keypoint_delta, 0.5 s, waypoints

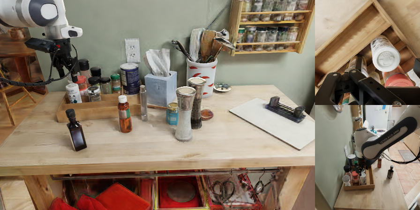R -377 340 814, -1 100 0, -83 -1 56, 80. Camera 494, -1 50 86, 100 3 0

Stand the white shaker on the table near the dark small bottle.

R497500509508499499500501504
